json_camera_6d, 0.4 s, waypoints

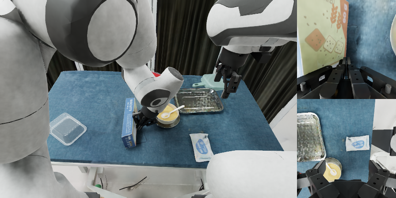R 254 -40 604, -3 72 69, -3 69 -72, 85. L -42 126 800, -42 66 62, 90 26 34, 1. Camera 686, 2 -71 -71
{"right": {"position": [0.254, -0.040, 0.604], "rotation": [0.999, 0.036, -0.002, -0.026, 0.689, -0.724], "gripper": 0.085}, "left": {"position": [-0.042, 0.126, 0.800], "rotation": [-0.060, -0.708, 0.704, 0.904, 0.260, 0.338], "gripper": 0.001}}

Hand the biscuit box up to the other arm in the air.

{"right": {"position": [0.254, -0.040, 0.604], "rotation": [0.999, 0.036, -0.002, -0.026, 0.689, -0.724], "gripper": 0.085}, "left": {"position": [-0.026, 0.091, 0.766], "rotation": [-0.057, -0.707, 0.704, 0.919, 0.239, 0.315], "gripper": 0.041}}
